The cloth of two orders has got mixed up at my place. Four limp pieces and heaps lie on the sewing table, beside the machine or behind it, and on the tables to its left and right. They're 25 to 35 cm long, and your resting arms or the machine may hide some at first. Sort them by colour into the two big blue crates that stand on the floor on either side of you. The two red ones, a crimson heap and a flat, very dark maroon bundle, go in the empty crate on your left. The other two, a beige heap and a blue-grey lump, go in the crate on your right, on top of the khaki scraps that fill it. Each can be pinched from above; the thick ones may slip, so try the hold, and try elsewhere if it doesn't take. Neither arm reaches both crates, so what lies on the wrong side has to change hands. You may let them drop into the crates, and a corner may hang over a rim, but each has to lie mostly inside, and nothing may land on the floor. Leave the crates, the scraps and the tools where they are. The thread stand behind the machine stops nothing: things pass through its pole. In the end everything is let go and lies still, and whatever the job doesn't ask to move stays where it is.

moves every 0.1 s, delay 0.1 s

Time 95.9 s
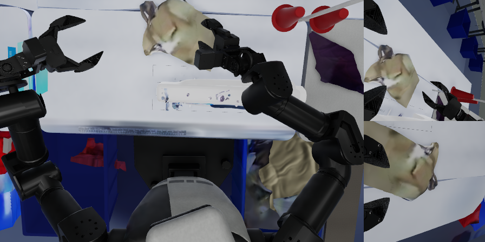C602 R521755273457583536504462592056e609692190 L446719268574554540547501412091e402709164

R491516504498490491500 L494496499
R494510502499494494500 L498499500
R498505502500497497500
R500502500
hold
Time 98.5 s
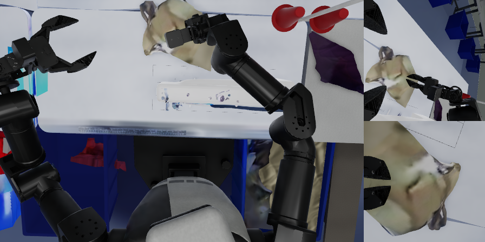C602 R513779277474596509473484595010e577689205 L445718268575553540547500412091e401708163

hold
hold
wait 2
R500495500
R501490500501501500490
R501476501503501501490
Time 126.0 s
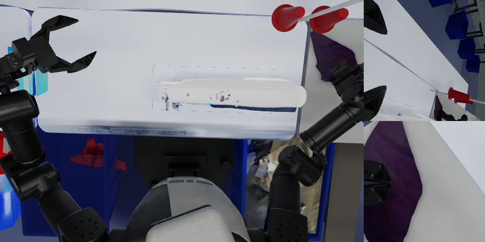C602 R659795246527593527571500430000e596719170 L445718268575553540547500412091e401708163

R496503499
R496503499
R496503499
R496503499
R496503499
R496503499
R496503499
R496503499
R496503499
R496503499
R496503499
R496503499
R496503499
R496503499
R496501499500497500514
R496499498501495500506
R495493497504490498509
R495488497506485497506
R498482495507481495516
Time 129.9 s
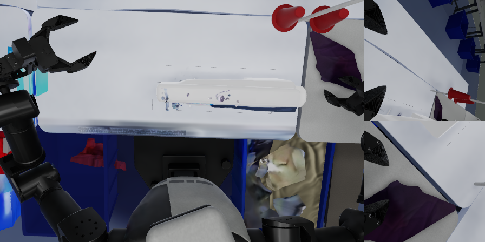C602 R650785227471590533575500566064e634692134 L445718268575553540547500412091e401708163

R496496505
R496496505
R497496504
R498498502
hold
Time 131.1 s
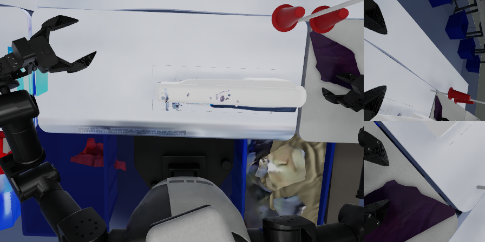C602 R648789229473592528570499571064e634694138 L445718268575553540547500412091e401708163

R494518504498498499500
R497514503
R498512502
R499508500500500500460
R498505498499500500460
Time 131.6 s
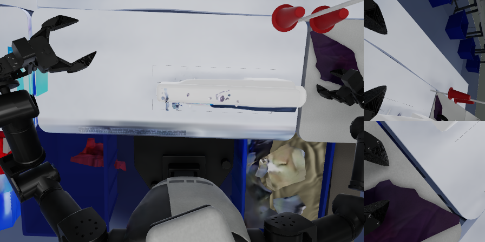C602 R647795232474593527569499572057e631697143 L445718268575553540547500412091e401708163

R498504496499500500460
R497506493498500500462
R499508493498501500471
R501508492498501500481
R501507493498501500490
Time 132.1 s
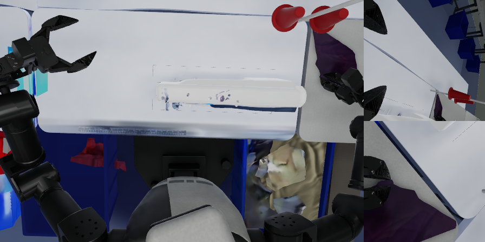C602 R646794232473592527569498573010e631697143 L445718268575553540547500412091e401708163

R501507493498501500490
R500506494499500500490
R500505495
R500505495
R500504495
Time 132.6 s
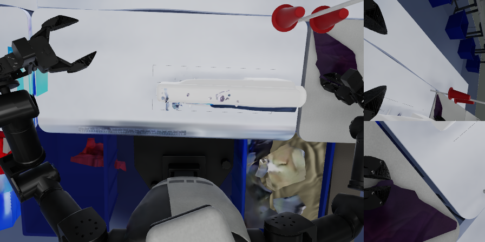C602 R646795232473592527569498573010e631697143 L445718268575553540547500412091e401708163

R500504495
R500504495
R500504495
R500504495
R500504495
R500504495
R500504495
R500504495
R500504495
R500504496
R500500496
R500496496
R501483497501501502490
R501472500503501504490
R503460504504501504490
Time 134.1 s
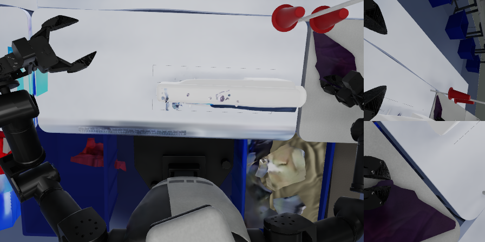C602 R646790230471592528570500572010e633694140 L445718268575553540547500412091e401708163

R502455505505501504490
R502452506505500503490
R501453505505500504490
R501457505505500504490
R502463504504501503490
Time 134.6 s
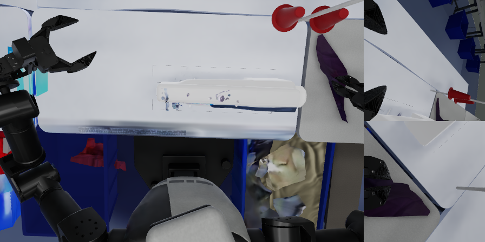C602 R646769231465587535571501571010e637686134 L445718268575553540547500412091e401708163

R501473505503500502490
R499480505503499501490
R499489504
R499493504
R499496503
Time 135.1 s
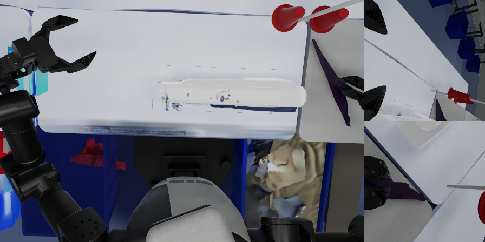C602 R647762232464586537571500570010e637684131 L445718268575553540547500412091e401708163

R499496503
R499496503
R499496503
R499496503
R499497502
R499498501
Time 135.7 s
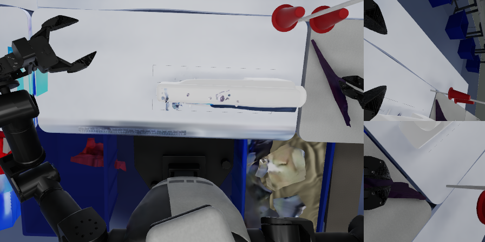C602 R647761232463585537571500571010e638684131 L445718268575553540547500412091e401708163

hold
hold
hold
hold
hold
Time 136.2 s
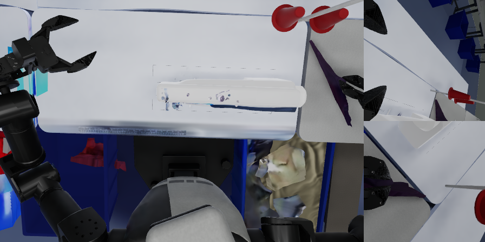C602 R646761232463585537571500571010e638684131 L445718268575553540547500412091e401708163

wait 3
R500498500
R500497500
R500491500
R500486499501499500490
R500475499503497500490
R500468497503497500490
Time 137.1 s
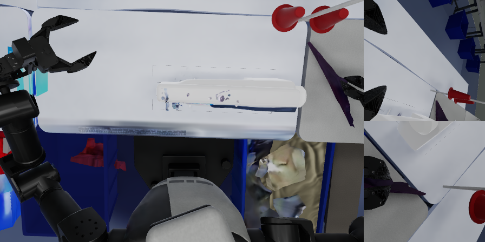C602 R646755231462584538569499572010e638683130 L445718268575553540547500412091e401708163

R500457497503496500490
R500450496504496500490
R499443497505495500490
R496439497505494500490
R490437500506494500490
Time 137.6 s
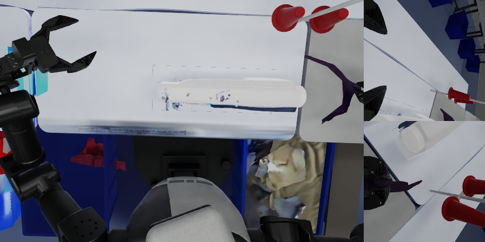C602 R644729229457582539562496578010e638681126 L445718268575553540547500412091e401708163

R485437501506493500490e501497502
R476442503506492500490
R470445507506491500490
R459453509505489500490
R454459512504489500490
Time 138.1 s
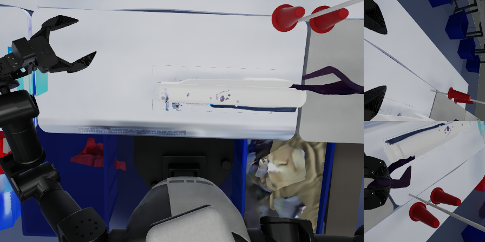C602 R630701230450578539550489586010e639677129 L445718268575553540547500412091e401708163

R446469513503489500490
R443475515504489499491
R440483515503489499491
R439487516502489500490
R437493515502489500491
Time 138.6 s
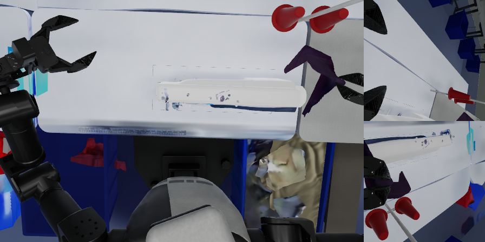C602 R600689238442575532533485593010e641666138 L445718268575553540547500412091e401708163

R438496516502490499491
R438501515502490499491
R439504515502489498491
R439510515500490498491
R441514516500491498491
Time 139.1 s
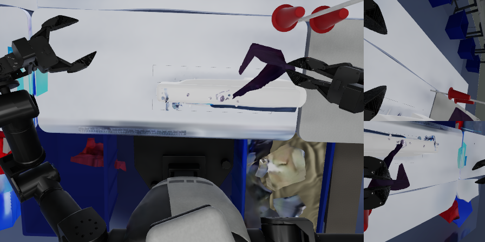C602 R567689247437574524514480597010e639646153 L445718268575553540547500412091e401708163

R442518515500491498491
R442521515500491497491e468461547
R441522516500491497491e463468549 L501500498
R444525516500491497491 L502500497501502499500
R443526516500491498491 L505499494501504498500
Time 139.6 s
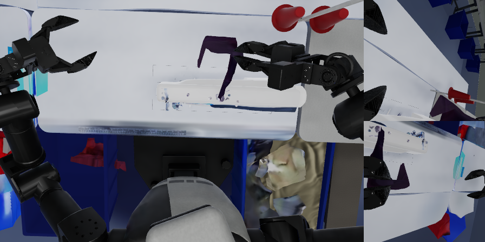C602 R536698255436576515497479598010e624630176 L445718268575553539546501411091e401708163

R442526516500491498491 L506500492500506497500
R445525515501492499491 L509500488501508496500
R448523515501492499491 L511499486501510495500
R455520513500493499491 L512500485501511494500
R460517512501494499491 L511500486501510494500
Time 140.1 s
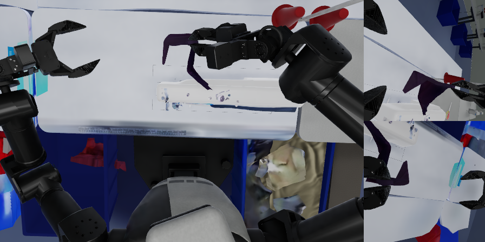C602 R509709263437577505482478596010e604630196 L450717262584546528531500405091e402709162

R470513510501496499491 L510500488501508495500
R477510507500497499491 L508500490501507496500e495496498
R486505506 L505501493500505498500e493494497
R491503504501499500491 L501504496499502500500
R495501503 L502501498
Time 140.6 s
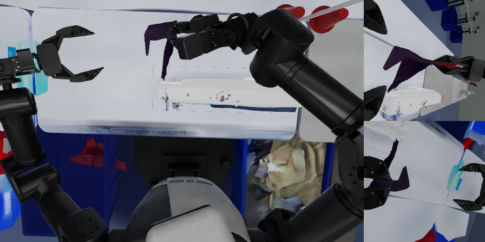C602 R499714266437578502477478595010e593633203 L453716257589541519521500402091e401708162

R497501503
R498500503 Le495495498
R499499502 Le495495498
R499499502 L499503499
R500499502 L500502500
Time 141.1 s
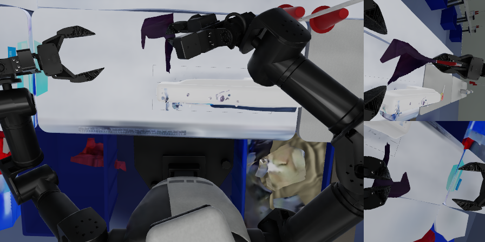C602 R498714266437578503477478595010e593634204 L454716257589541519520500402091e400708161

hold
hold
hold
hold
hold
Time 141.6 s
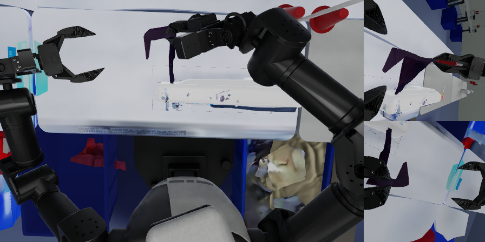C602 R498714266437578503477478595010e593634204 L454717257590540518520499402091e400708161

hold
hold
hold
hold
hold
